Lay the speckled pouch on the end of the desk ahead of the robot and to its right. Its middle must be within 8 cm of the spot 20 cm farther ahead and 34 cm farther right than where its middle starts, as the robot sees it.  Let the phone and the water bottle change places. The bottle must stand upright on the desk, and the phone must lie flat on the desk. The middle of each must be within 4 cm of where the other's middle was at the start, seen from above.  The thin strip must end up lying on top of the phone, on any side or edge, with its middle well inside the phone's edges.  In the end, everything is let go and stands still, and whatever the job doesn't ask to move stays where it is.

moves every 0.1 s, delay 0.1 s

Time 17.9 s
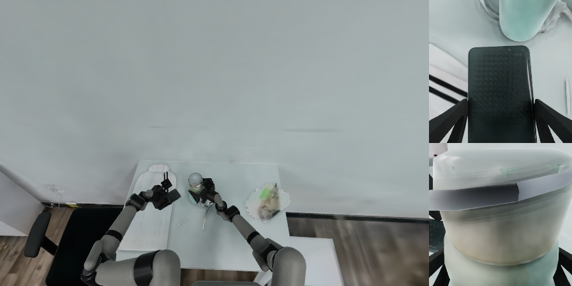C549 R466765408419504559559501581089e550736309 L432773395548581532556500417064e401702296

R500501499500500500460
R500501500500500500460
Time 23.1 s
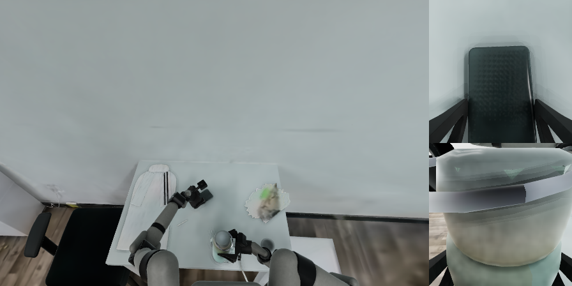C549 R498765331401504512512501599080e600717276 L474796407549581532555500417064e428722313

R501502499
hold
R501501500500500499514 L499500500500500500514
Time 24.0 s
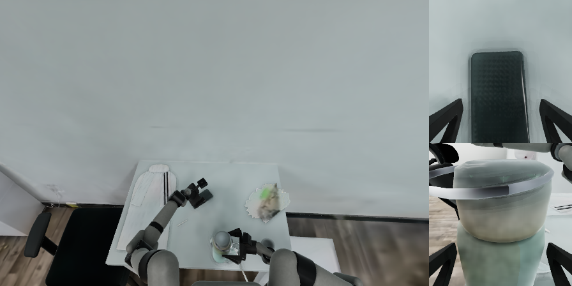C549 R504763330401502511511500599089e602713275 L473789406547582532555501416074e424719312

R534506496 L467495456491500513500
R534499496 L462502448489500515500
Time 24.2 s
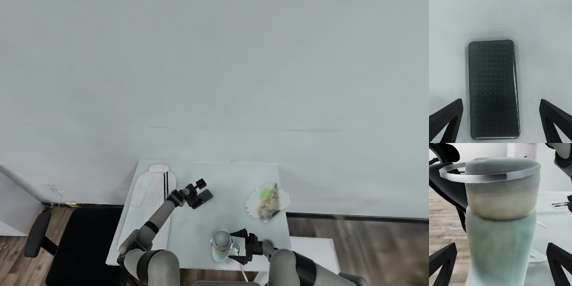C549 R510764330401502511511500599089e604710275 L469786400542586529554501416074e419716309

R535494495 L462502446489500514500
R530493496 L465499451490500513500
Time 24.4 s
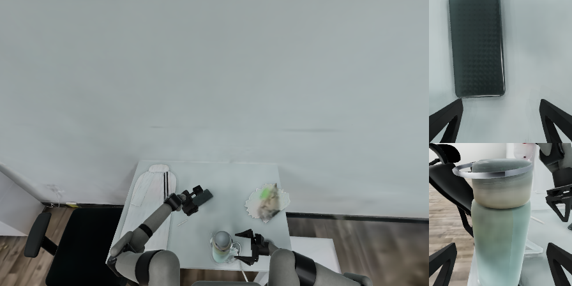C549 R517762329401502511511501599089e605705274 L462787389532592522554501416074e413711306

R524493498 L466499455490500513500
R513497499 L477499466493500509500
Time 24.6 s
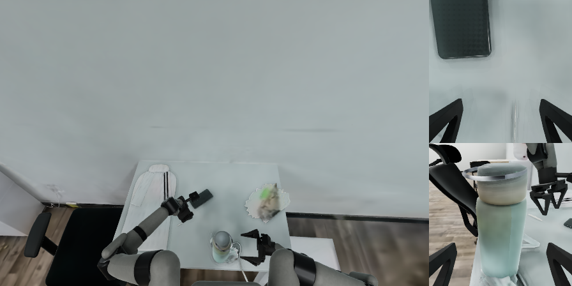C549 R523760328401502511511501599089e607701274 L454788380523596516553501415074e409707303

R505501499 L485498478495500506500
R501502499 L494498489497500503500
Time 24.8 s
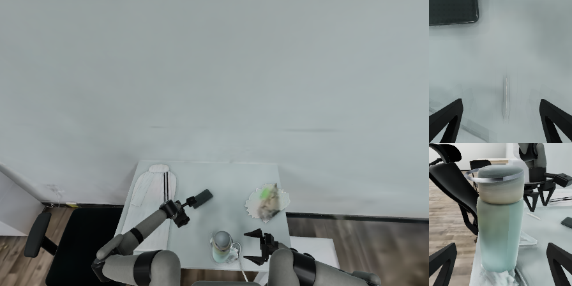C549 R525760328401503511511501599089e607699274 L450788374517598512553501415074e406704301

R501502499 L499499494
R501502499 L502498497
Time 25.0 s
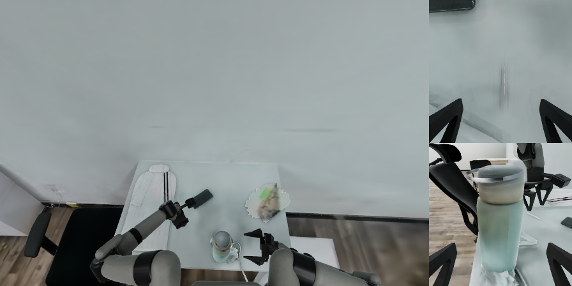C549 R525760328401503511511501599089e607699274 L449788373515598511553501415074e406703301

R500502499 L502499496
L502499496
L501499497
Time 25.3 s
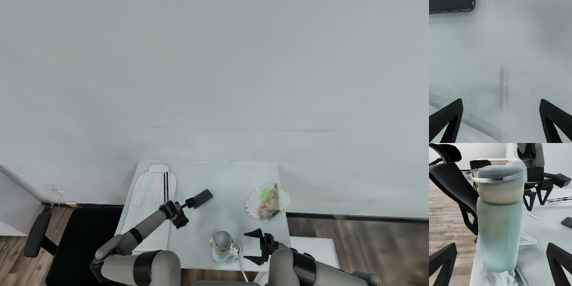C549 R525760328401503511511501599089e607699274 L449787373515598511553501415074e406703301

L500499498
hold
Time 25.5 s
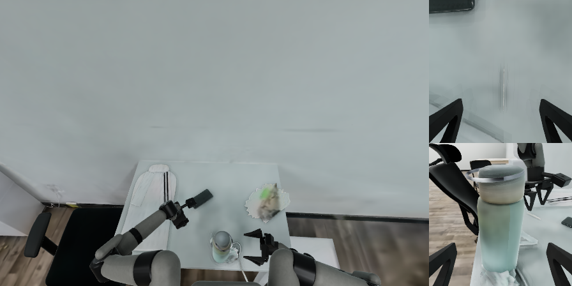C549 R525760328401503511511501599089e607699274 L449787372515598511553501415074e406703301

hold
L502500498
